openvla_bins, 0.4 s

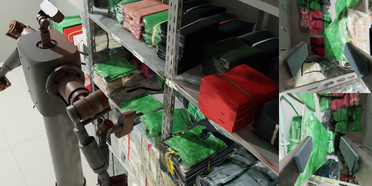R 1 137 1908, 65 -21 73, 25 -85 -47, 45. L -352 -220 2256, 94 22 26, -31 85 42, 60. Camera 1378, 0 -82 -58

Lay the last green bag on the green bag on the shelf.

126 143 137 138 125 123 146 128 128 128 128 128 128 195
